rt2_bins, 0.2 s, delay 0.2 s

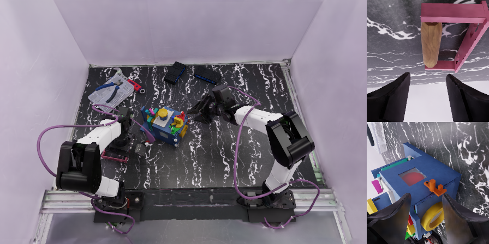R 355 -7 104, 45 62 -64, -30 -57 -76, 43. L 228 352 50, 4 25 -97, -98 20 1, 47. Camera -178 29 962, 50 1 -87, -1 -100 -1

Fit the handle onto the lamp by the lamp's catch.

0 128 128 128 128 128 128 129 127 129 124 128 129 128 115
